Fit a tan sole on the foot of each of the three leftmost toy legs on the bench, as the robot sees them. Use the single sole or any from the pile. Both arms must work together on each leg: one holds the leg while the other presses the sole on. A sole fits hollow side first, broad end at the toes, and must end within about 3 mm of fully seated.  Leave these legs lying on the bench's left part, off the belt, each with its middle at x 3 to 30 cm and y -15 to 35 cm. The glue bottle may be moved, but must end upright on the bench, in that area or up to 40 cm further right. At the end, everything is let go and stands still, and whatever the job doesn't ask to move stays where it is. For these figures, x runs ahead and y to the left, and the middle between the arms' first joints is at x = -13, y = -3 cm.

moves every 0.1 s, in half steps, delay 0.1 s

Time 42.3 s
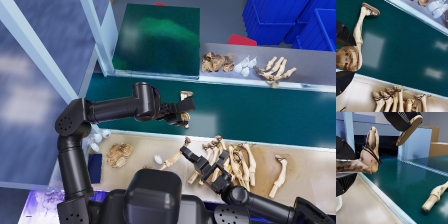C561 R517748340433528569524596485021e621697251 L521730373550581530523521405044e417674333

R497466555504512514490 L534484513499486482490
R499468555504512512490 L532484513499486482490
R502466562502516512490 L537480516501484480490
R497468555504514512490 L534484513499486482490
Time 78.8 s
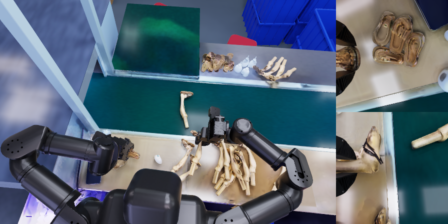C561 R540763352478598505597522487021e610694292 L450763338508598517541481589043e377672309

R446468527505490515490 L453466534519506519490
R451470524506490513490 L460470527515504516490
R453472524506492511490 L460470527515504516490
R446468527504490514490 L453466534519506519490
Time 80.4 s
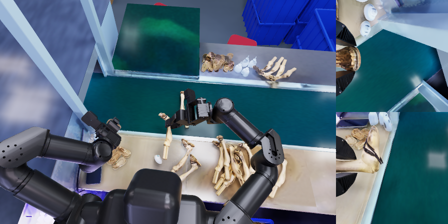C561 R498746368439579501579561507021e591698313 L430740368482576562568465564043e389644299

R441492510495498519490e467534520 L547482551509520505490e544474509
R443494511495498519490e464536518 L547480553511520504490e548470506
R441492512495498521490 L543476554511518504490
R441492512495498521490 L543478552511518502490
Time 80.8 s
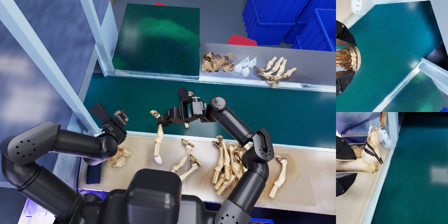C561 R484744370427569497569573506021e584704317 L440735380490570570579462549043e398639302

R441492510495496519490 L543482552511518502490
R441492510495496519490 L545484552511520504490e556476507
R443490511497498519490 L545482552511518504490e563472504
R469496509498500511490e475526506 L543478552511518506490
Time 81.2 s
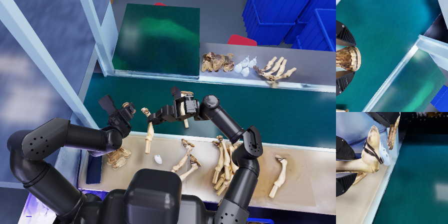C561 R472743372419558494558581505021e576708321 L450732390499564577585461534043e405637304

R490498502e490520500 L544480550511518504490
L541488542509516503490
L529494528504512501490e537490504
L523508504502506502490e539490504
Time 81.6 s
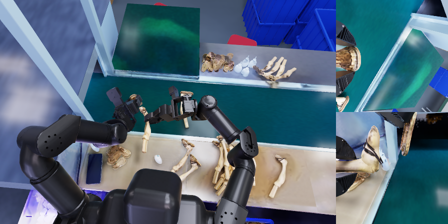C561 R471742373418557493557582504021e574710321 L457729398506560580589461523043e412636306

L519510491504504501490
L521518482
L519518483
L518514487500502502490
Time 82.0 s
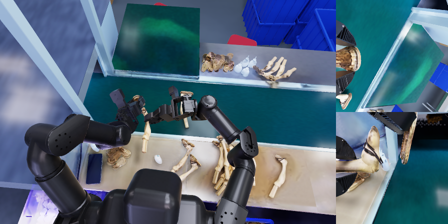C561 R471742372418557493557582505021e574710321 L461731397507558581590461520043e417635307

L515512490
L514512488500504500490
Re498512498 L515510490
Re496514499 L513510490
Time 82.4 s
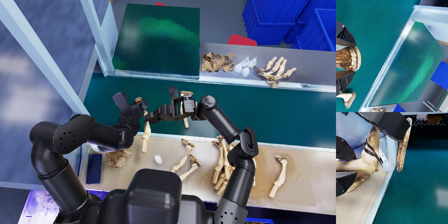C561 R471742373418557494557582505021e574710321 L463733395508557581590461518043e419636309

L511508492
L505506495
L504502497
L504502497
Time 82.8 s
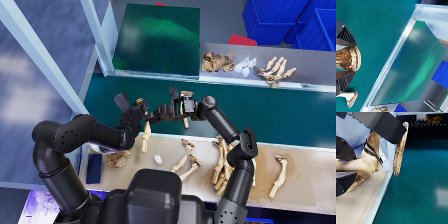C561 R471742372418557493557582504021e574712321 L464733394508557581591461518043e419637310

L502502498
hold
hold
hold
